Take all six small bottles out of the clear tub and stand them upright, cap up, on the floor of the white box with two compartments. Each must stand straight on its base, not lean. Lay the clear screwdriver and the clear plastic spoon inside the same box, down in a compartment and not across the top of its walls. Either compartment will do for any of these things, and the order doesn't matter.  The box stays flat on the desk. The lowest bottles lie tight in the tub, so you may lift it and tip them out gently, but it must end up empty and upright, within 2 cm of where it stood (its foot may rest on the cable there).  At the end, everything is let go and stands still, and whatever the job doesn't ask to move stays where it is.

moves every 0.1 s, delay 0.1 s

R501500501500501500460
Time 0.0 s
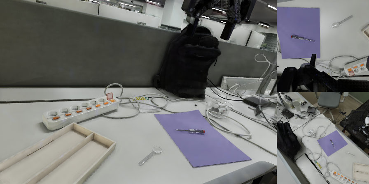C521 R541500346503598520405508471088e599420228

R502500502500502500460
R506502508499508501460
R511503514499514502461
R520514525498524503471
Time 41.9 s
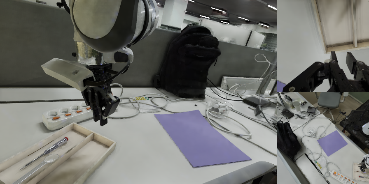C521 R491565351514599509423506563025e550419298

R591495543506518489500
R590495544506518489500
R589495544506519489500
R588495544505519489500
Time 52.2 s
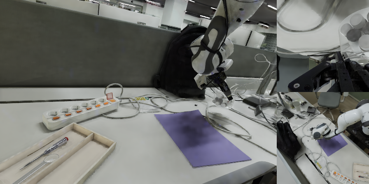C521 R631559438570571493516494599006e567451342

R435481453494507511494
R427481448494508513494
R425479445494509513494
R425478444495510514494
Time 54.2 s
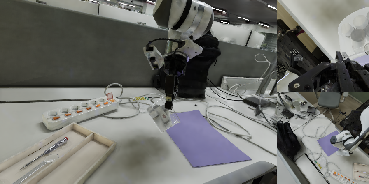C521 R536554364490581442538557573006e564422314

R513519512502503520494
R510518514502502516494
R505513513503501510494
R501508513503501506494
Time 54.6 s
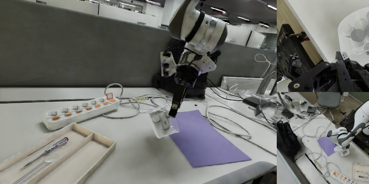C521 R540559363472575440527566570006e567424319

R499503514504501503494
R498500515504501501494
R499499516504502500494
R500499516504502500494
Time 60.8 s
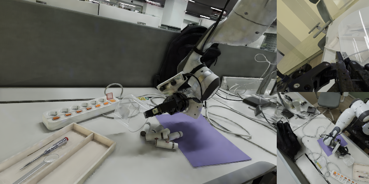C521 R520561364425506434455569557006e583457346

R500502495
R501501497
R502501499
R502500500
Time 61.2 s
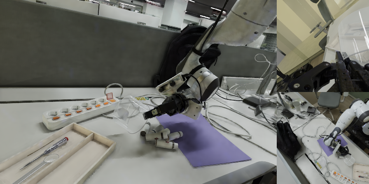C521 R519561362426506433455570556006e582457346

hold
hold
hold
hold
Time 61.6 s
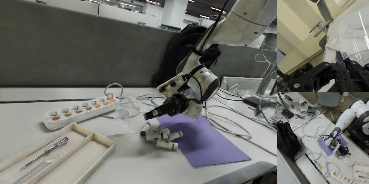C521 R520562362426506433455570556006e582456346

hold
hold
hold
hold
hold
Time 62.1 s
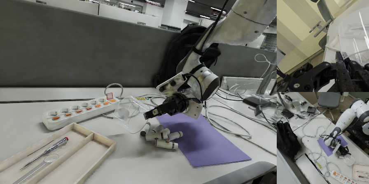C521 R520561362426507433455570556006e582456346

hold
R500498500
R500496500
R500484500
R500473500
R501459501
R502449501
R510452504501500496494
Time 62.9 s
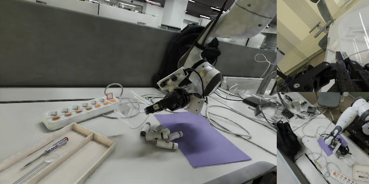C521 R519557362426507433455569557006e581452344

R517460508502499492494
R534474517506498485494
R548486524509496479494
R564496534513494470494
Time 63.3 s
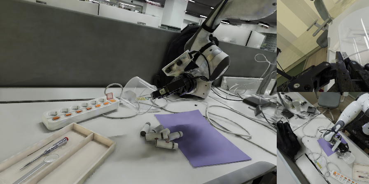C521 R524544367427517434462570560006e582441337

R574501544516493464494
R579503552518492460494
R581503556519491459494
R582505558519491458494
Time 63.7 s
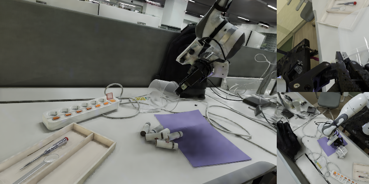C521 R546543379441551437483568571006e582433331

R583506559519491458494
R584507559519492457494
R585507560518492457494
R585507560518492458494
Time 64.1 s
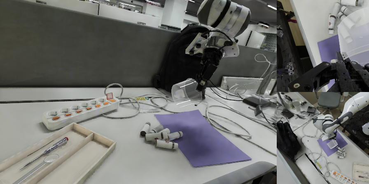C521 R571543396474582448504554584006e579430327

R585506560518492458494
R586506561518493458494
R586506562518493458494
R586507562518493458494
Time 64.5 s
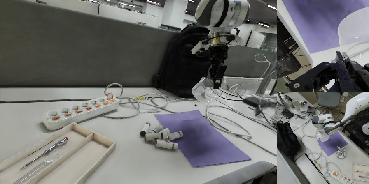C521 R596543413514593467516530594006e575430327

R585509563518493458494
R577510559516493461494
R570510555514493464494
R553518546510494471494
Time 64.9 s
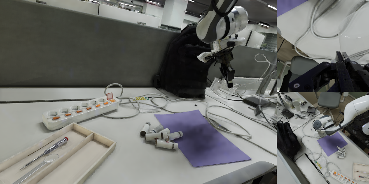C521 R621542428551585487519504598006e571434330

R541526538507495477494
R526542529504496484494
R517555523502497489494
R511561518500497492494
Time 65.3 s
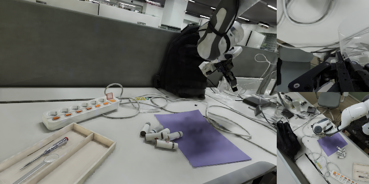C521 R631549436566575495516492598006e567442336

R508561516499497493494
R507548514499497494494
R507535514499497495494
R506522513499497496494
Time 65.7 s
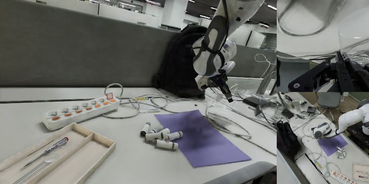C521 R632563437568573496516491598006e565451341

R506513512499497497494
R506510511499497498494
R506510510499497498494
R506511509499497498494
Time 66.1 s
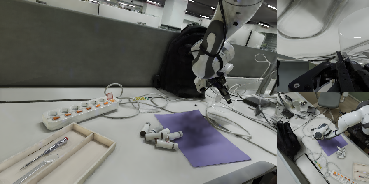C521 R632565438569572496516490598006e565454342

R506512508498497498494
R506511507498497498494
R504510506
R501507504
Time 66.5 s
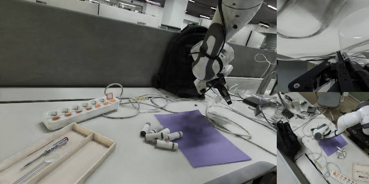C521 R633566439570571497514491599006e566456343

R499502503
R498499501
R498497499
R499497498
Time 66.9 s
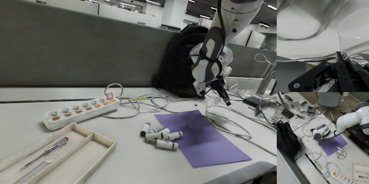C521 R634568440571571498513491599006e566458344

R499498497
R499498497
R499498497
R499498496
R499498496
R499498496
R499499496
R499500496
R499504496
R500508496
R500513497
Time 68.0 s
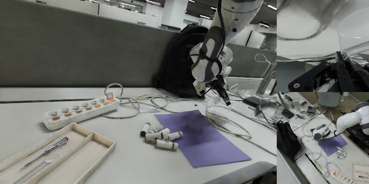C521 R633568440571571498512491599006e566457344

R501517498
R501519500
R502520501
R502517503
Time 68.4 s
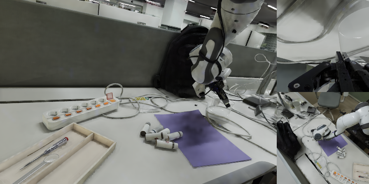C521 R633571439570571496512493599006e567458345

R502514505
R502512506
R503510507503501499494
R503510507503501499494
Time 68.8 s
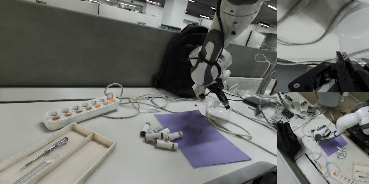C521 R633572438570571496512494599006e566459345

R503510507503501499494
R502509507503501499518
R502507507502500499518
R501507505502500500517
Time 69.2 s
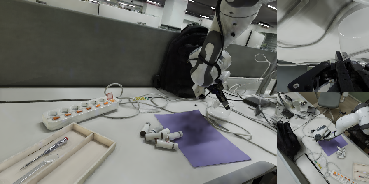C521 R633574439570571496513492599012e567460345

R501503503501500500507
R501498502
R501494501
R500494500
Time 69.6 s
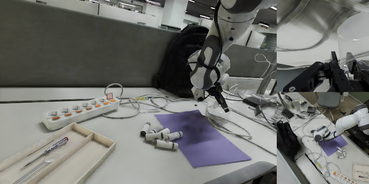C521 R633576440571571497513491599024e567462346

R499496498
R498498497
R498498497
R498498497
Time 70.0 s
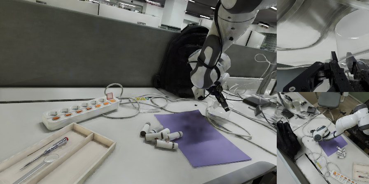C521 R634575440571571498513490599024e567462346

R497495497
R496492497
R491480497
R487469497
R483460494
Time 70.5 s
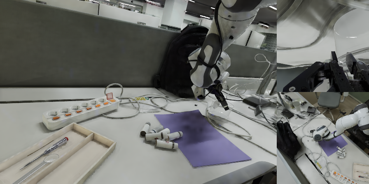C521 R633573442570571499513489599024e566461346

R481456491
R480460485496500503522
R481466480495499507522
R476471470493496515519
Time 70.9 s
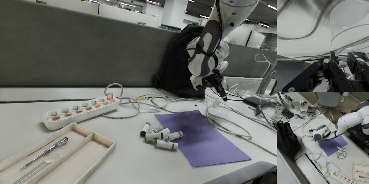C521 R627562443570572499512489599032e565454342

R469473461492494522510
R456477450489490533500
R445480444489487541500
R439484440489484546500
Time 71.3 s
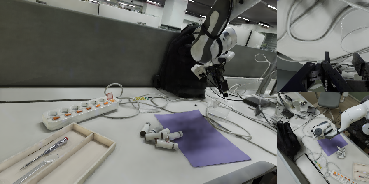C521 R619555435553585496507501600047e569441336

R437487438489483548500
R436491437490482548500
R436494436489482548500
R436495435488482547500
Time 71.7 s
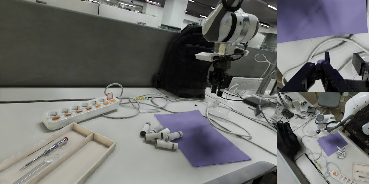C521 R600553420506599489488511599047e581428326

R436495437488482547500
R437496439488482547500
R438496441488483547500
R444508447489484544500
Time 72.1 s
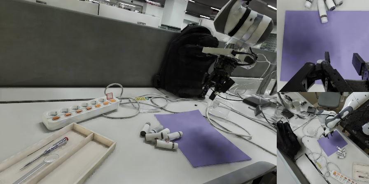C521 R581552402461588474464512593047e588425323

R448520453489485541500
R459543463490488533500
R467559472491491526500
R479563485494494518500
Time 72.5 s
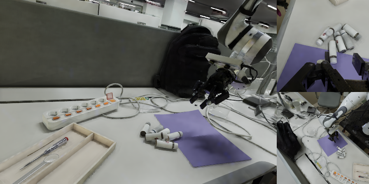C521 R566558387436565459448502585047e594432328

R487560494495496512500
R494542501496498507500
R497527506498500503500
R499512508
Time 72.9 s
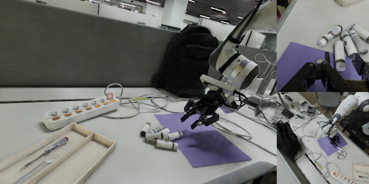C521 R562576382431555453444499583047e597444338

R500503507
R500500506
R500500504
R500501502
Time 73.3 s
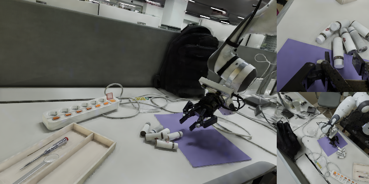C521 R562577384430555454444499583047e598447340

hold
hold
hold
hold
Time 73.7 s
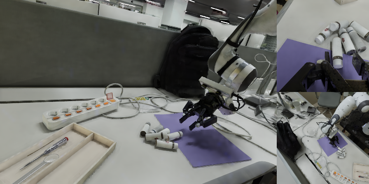C521 R562577384430554454444498583047e598447340

hold
hold
hold
hold
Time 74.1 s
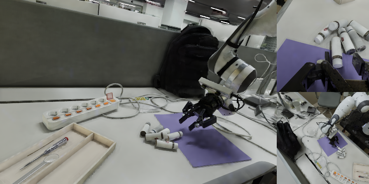C521 R561578385429554454445499583047e599448340

R501499498
R501499498
R501499498
hold
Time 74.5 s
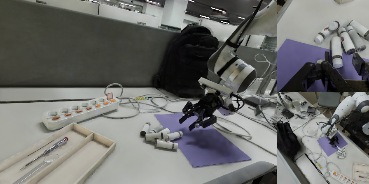C521 R561578384430554454445499583047e599448340

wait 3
R498502499
R496506498
R493512496
R491517495
R490520495500501500500
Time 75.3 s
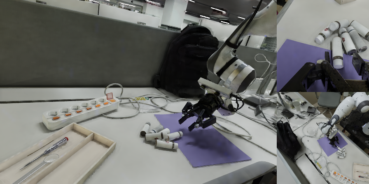C521 R561578384430554453444500583047e599448340

R491521496
R492519498
R493517499
R493515500502502499500
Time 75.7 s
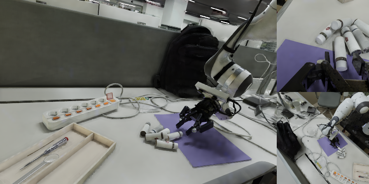C521 R559582382430552452444501583047e599451342

R492515500
R492514500502502499500
R493512501
R494510501502502500500
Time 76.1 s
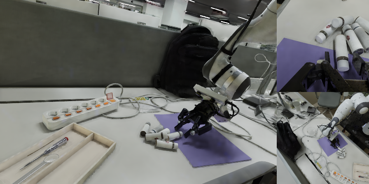C521 R558585381430553452444501583047e599452342

R495508502502503500500
R496507503502503500500
R496506503502503500500
R496506503502503500500
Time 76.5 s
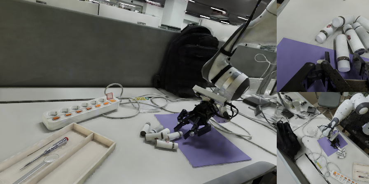C521 R557586381430553452444502583047e598452343

R496505502
R498504500
R499502498
R501500498
